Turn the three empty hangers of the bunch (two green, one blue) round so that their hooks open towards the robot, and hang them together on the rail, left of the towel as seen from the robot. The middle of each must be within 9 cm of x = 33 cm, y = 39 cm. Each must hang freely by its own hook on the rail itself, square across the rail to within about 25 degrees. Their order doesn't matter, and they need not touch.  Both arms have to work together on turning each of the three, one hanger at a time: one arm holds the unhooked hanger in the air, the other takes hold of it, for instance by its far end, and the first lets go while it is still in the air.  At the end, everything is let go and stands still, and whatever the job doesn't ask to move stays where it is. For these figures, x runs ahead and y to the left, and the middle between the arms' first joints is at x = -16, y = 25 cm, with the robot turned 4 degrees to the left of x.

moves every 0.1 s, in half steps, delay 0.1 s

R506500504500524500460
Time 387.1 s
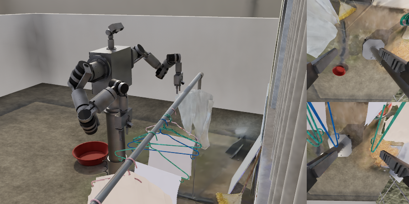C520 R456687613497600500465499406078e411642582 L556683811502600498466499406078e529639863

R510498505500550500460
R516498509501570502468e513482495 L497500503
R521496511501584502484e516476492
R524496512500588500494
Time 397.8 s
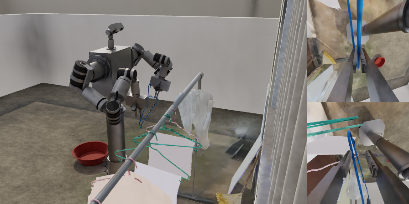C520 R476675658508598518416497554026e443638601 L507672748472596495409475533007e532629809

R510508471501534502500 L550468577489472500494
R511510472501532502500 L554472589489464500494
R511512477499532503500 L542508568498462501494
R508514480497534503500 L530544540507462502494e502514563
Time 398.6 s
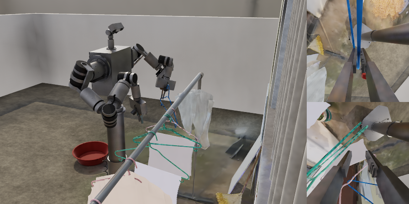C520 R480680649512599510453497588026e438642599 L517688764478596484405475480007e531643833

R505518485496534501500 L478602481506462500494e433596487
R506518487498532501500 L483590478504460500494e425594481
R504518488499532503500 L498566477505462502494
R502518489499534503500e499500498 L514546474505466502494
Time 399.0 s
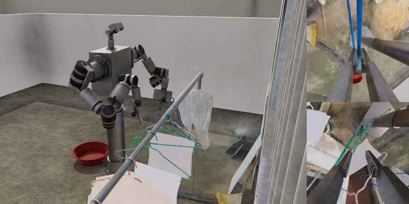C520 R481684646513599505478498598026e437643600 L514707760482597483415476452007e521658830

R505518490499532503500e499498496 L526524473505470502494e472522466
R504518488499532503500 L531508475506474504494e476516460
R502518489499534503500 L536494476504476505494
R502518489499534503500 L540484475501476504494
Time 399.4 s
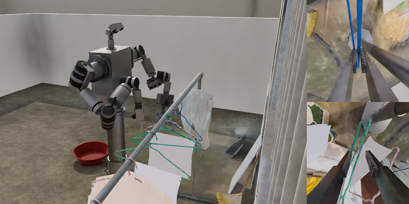C520 R482688643512599501504498600026e437644600 L521710754483597483428477435007e517660824

R503518490498532501500 L540472476501478502494
R504518492498530501500 L540464476500480500494
R502514493499526503500e500496496 L537458478499482498494
R500512494501522502500e499492492 L531454480497484499494
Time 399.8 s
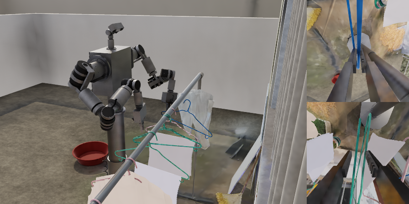C520 R482692642509600498526500597026e436646601 L530703749486597481439476424007e520655819

R502508493500516500500 L523454483497486499494
R500506496500512500500 L519452487499486496494
L505452490498484494494e520476501
L495452493495486493494e520478508
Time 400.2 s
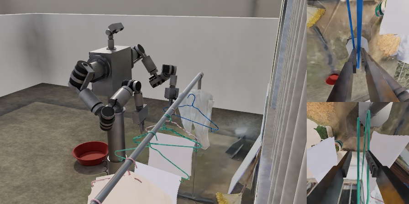C520 R482693641510599497535499594026e436646601 L533693746490597478449476417007e522652816

L481466501495488493494
Re504488492 L466478506498488494494
Re504488492 L459498509499492496494
L459510509499494496494e490518514
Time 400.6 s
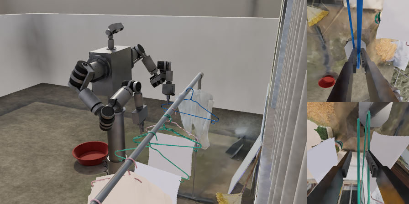C520 R482694641509600497535499594026e436645600 L527687747496597475455476414007e522652818

L464522511499494498494e490520519
L468528512499494498494
L476534511
L485538510500498500494
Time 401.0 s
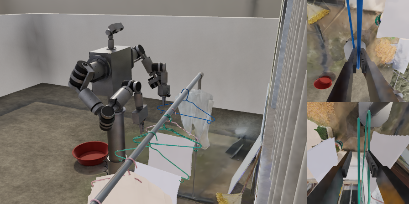C520 R482693641509600497535499594026e436645600 L520693749499597474459476412007e519657821

L492536507
L493532505
L496518501e482518504
L498506501e487512499
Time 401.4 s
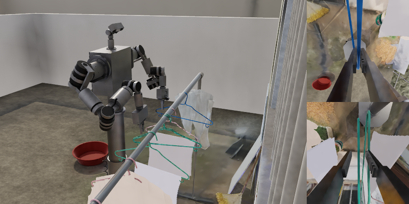C520 R482693641509600497535499594026e436645600 L519699750500597474459476412007e516661823

hold
hold
hold
R498512494 L500500500498500501520
R496524489500498500500 L500500500498500501520
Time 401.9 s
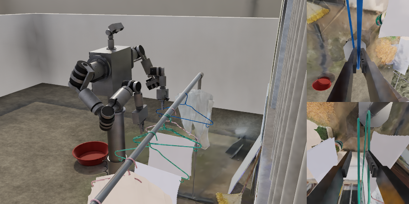C520 R482694640510599497535499594026e435645600 L519699750499596474459476412017e515662823

R497532491 L500500500500500500508
R497534497
R498532501 Le486510492
R501532502 Le485510493
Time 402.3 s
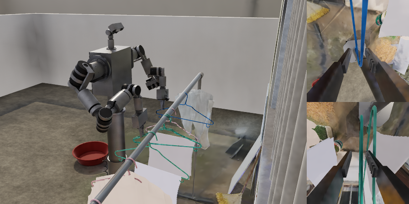C520 R482701640510599497534499594026e433647599 L519699750499597474459476412026e515662823

R502520506500500500486
R504506511500500500486
R503500507500500500483
R501500502500500500487
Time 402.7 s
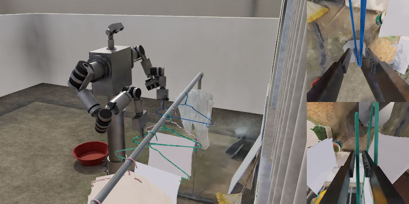C520 R482703641510600497534499594007e432648600 L519699750499596474459476412026e514663823

R500500500500500500493
R500500500500500500493
R500500500500500500493
R493484498499500503493 L500484506504506500500
R484468497498500507493 L500468511507512502500
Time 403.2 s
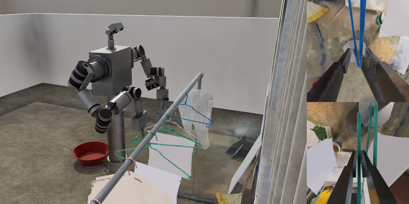C520 R481703640508600497535500594007e433648600 L519698751498597475458477412026e515661821

R480462499499498509493 L502458510507518502500
R482460496499498509493 L506454511509522501500
R479460495503496507493 L515454505508526499500
R477460496505494509493 L519454499507530497500e554432491
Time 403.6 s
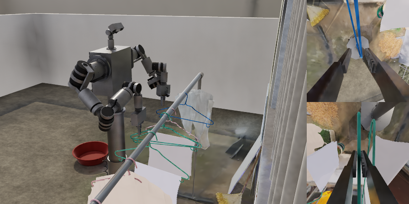C520 R477694640502600497533502594007e435645599 L520689753494598481444482420026e521653818

R473464491505494509493 L520456497507532495500e555426494
R471468485507494506493 L524458495506534493500
R468472482508492505493e482474462 L521464492504532494500
R464474479508490505493e476472460 L517466489502532495500
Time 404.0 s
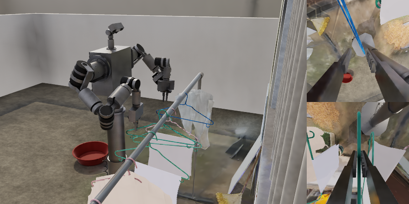C520 R470687638497600503528498596007e434641595 L525680751494599487425487436026e529641815

R461476476508490504493 L512470487500534496500e525448493
R459476477508490504493 L510470486500534494500e521450494
R455480470508488505493 L506472487500534496500
R451484465508486505493 L500476487499534498500
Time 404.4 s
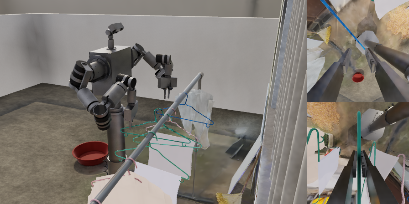C520 R462682632493599508519493598007e426637587 L527674749495599490410491458026e532632812

R443492451507482508493e441478456 L493478486499534498500
R440500437509478512493e432474455 L490478485499534498500
R446502418503476509493 L484478487498534501500
R449500404500474504493 L481480488499534503500
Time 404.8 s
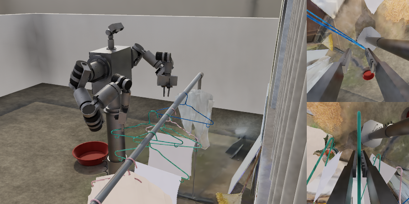C520 R450681619485598511502489599007e413634579 L524670746493599490402491483026e533627808

R453498396497470499493 L476482488500532504500
R458496392495470493493 L472484487500532504500
R460490399494470489493e404462476 L467484491500534506500
R459486407495468487493e401458481 L465484492501534508500
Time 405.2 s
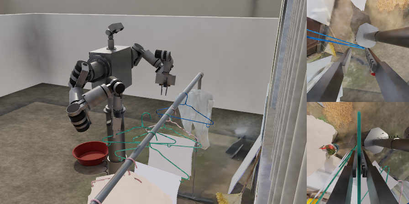C520 R441680597487599505477492597007e395629574 L518666744487599493401488508026e532624804

R462482420497466486493 L463486492502532510500
R466478432497466486493 L463488492500532513500e497476482
R476478451499466485493 L466490494500528513500e499476485
R485478465501468487493 L471490496502522510500
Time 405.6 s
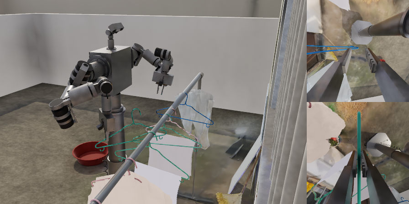C520 R435676582498600502450498587007e379622572 L511664742478597498407479531026e531620801

R511482494506466487493 L477492496503516507500
R532486518507466489493 L484494497502512506500
R557496549507468491493 L491498499501506502500
R574506573506468493493
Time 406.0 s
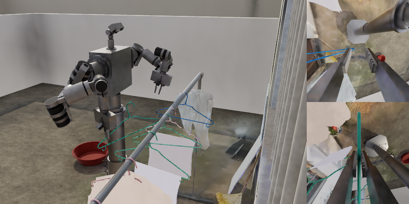C520 R441673585505600506431499572007e380623572 L507663742474596501411476539026e530619798

R576512585505472496493
R573512588504478499493
R566514591504480499493
R563514594504480499493
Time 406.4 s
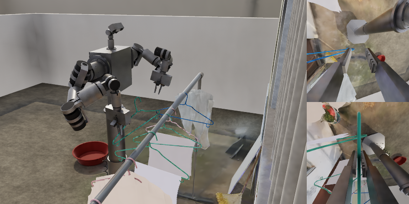C520 R456676604505599511419498558007e399629574 L507662742474596501411475539026e530619798

R558514598502482499493e602532534
R555514601502484499493e602532543
R545514605500486500493 Le504492505
R540512607500486500493 Le504492505
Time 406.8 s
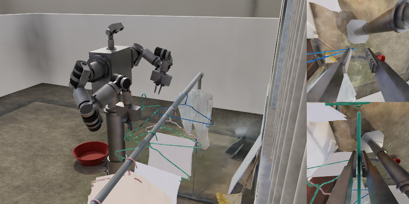C520 R467679626504599512413497549007e419635582 L507662742474597501411476539026e530618798

R534510609500484500493
R530508610499486498493
R525504608499488498493
R520502606499488498493e572516580
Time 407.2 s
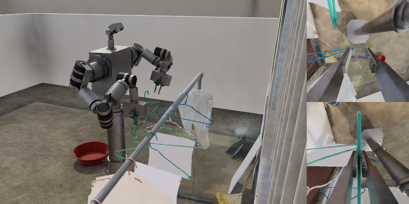C520 R473681648503599512409498541007e436637595 L507662742474597501411476539026e530618798

R517500592497490499493e561514578
R512498579497492499493
R508496557497494499493
R505496541498494501493
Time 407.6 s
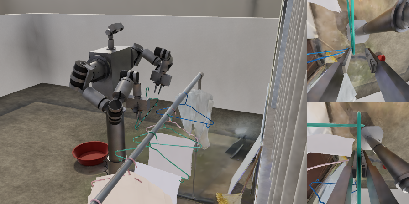C520 R476681665503599511406499535007e447638607 L507662742474597501411476539026e530618798

R503498520
R500500506
hold
hold
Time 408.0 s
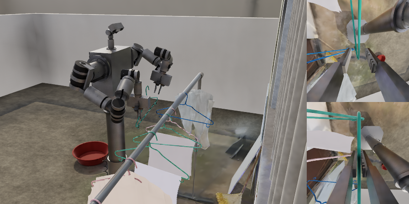C520 R477680668503599511406499534007e450637610 L507662742474597501411476539026e530619799

L496516501
L491532503
L487540505
L486542503
L488536502500498500500
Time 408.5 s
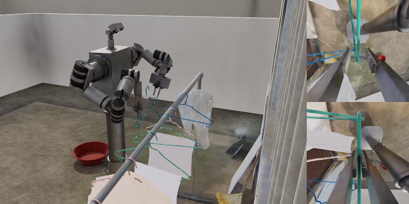C520 R477680668503599511406499534007e450637610 L505670742474597501411476539026e530622800

L491528503
L496516501501500502474
Re498508507 L500504500501500502474e495512498
Re498508507 L500500500500500500493e495510498
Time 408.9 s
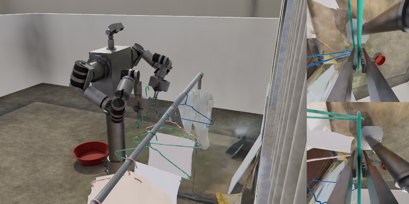C520 R477680668503599510406499534007e450637611 L504674743473596501411475539007e529626800

L498500501500500500494
L500500500500498500494
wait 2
R500500500500500500519
R500500500500500500519
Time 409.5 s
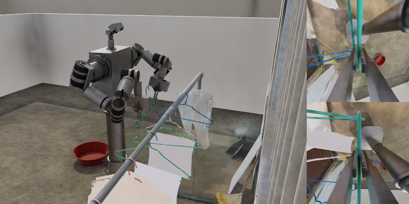C520 R477680668503599510406499534018e450638611 L503674743473596501411475538007e529627800

R500500500500500500508
hold
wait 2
R494486483504508499500
R488474468509518497500
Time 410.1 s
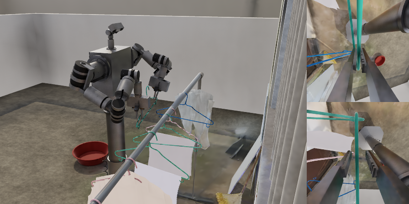C520 R476679667504599511407499536026e448638609 L503674743473596501411475538007e529627801

R494480460510524498500 L510492515498496501494
R500490460511528500500 L522484530494490502494
R505500466506532500500 L533474549492482501494
R508506471503534501500 L540468562492476501494
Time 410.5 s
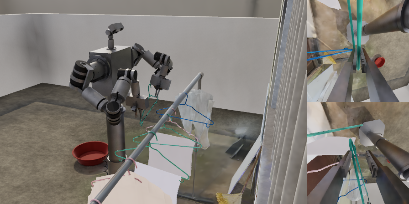C520 R476676658508598517417497555026e443639603 L508670749473596495408476532007e532628809

R511508477501534502500 L544466571493470503494
R511508479499534503500 L546464577493464503494
R510510481498532501500 L531486555498462501494
R509512484498532501500 L515510529504460500494e509492554
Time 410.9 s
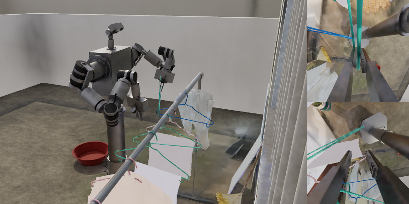C520 R478678654510598515433496574026e441641601 L516664763474595484403475508007e537629824

R507514485496534501500 L484542485508462504494e498510507
R508514486497534503500 L463564452510464503494
R508514488497532503500e499496496 L447574439508466504494
R509514490496532501500e499496496 L445578437507466506494
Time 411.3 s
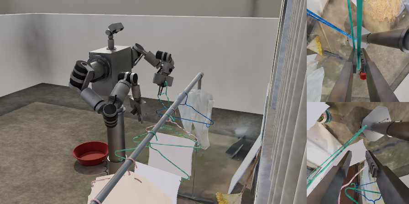C520 R479682652511599510454496589026e440642601 L510676755477596483406474479007e533636824

R507516491498532501500 L454586445505464507494e438592455
R507516491499532503500 L464590454505462507494e427602463
R505516492499534503500 L477586468508462505494
R506516493498534501500 L491578476511462502494
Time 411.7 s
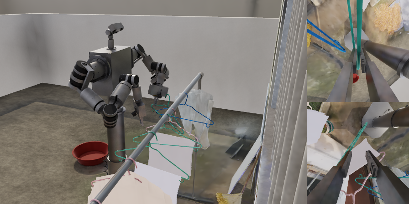C520 R482684649512599505479498598026e440643602 L503695746478596482417472451007e522651816

R506518493499532503500 L508556482511466502494e451544478
R506518493499532503500e503498501 L520538484510470503494e456534474
R504516494498532501500e502496499 L530520484510472503494
R506516493498532501500 L539506485508476504494
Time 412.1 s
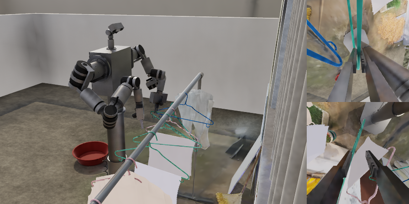C520 R482688648511599501504498600026e440645604 L507704742480597485432475431007e516657812

R507516495499532503500 L547492483506478504494
R505516496501530502500 L551484483503478503494
R503514497500526500500 L551476481501480502494
R503512497498522501500 L549472484500482500494
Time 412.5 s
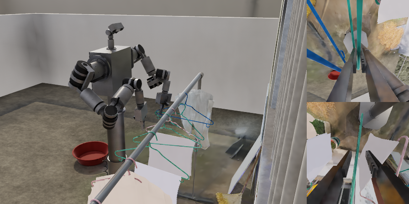C520 R484691647510599498527499596026e440645605 L518701739481597485444476420007e518653809

R502508499498516501500e505492496 L546466485497486497494
R502506499500512500500e504488492 L541462485497488497494
L534460487496488495494
L528456490495488493494
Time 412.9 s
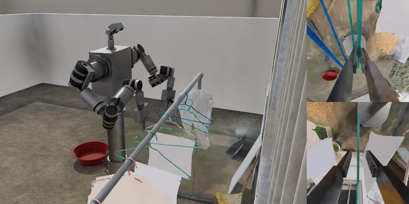C520 R484693647509600497535500594026e440645605 L526694736485597481452476416007e521647807

L513456495495488491494e521478509
L504454499494490489494e520482514
L486468507494494489494
L468482512495494491494
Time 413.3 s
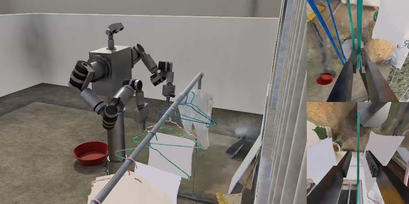C520 R484693647509600497535500594026e440645605 L527684735493597475457475413007e523646808

L463502514498494494494
L463512514498496494494
Re502490493 L467524514
Re502490493 L471532515499496498494
